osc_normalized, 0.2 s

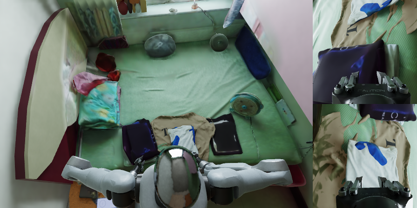R 265 -201 117, 61 29 -74, 74 13 66, 37. L 234 179 97, 69 -29 -67, -73 -25 -64, 43. Camera -23 49 1462, 49 1 -87, -2 -100 -2

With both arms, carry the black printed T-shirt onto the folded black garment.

[0.037, 0.011, 0.218, 0.027, 0.052, -0.028, 0.04, 0.000, 0.000, 0.000, 0.000, 0.000, 0.000, 0.14]
